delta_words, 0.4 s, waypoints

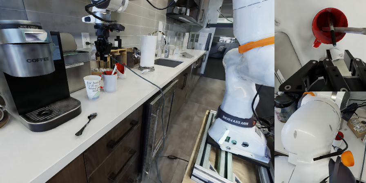R -178 141 738, 0 100 -1, 70 0 -72, 29. Camera 342, 2 41 91, 100 -6 0

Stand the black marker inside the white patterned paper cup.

R right 5 down 69 near 4 ccw 6 open 1
